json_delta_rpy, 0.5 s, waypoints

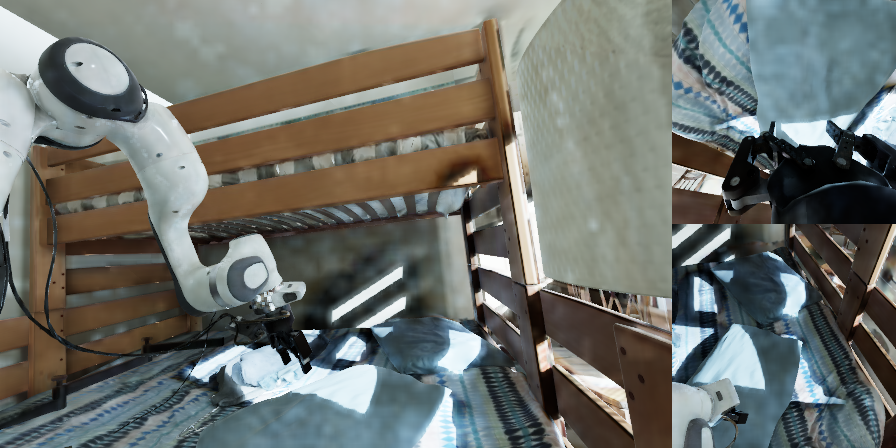R 435 365 237, 31 14 -94, -44 90 -1, 87. Camera 377 -393 502, 24 97 10, 97 -23 -9

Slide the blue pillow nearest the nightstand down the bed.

{"arm": {"position": {"x": 0.0, "y": 1.1, "z": -0.1}, "rotation": {"roll": 0.2, "pitch": -0.1, "yaw": -0.2}}}
